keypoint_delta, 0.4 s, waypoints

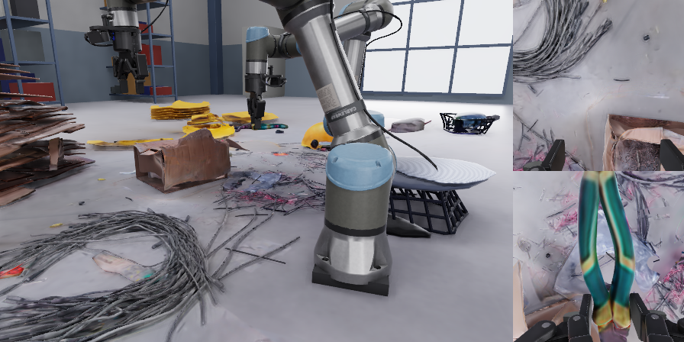R -2 168 1240, 0 100 0, 30 0 -95, 39. L -356 48 1018, 1 100 0, -73 1 68, 87. Camera 377, 0 26 96, 100 0 0

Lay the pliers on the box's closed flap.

R454469515508501462491500539 L501499500495500503501501497
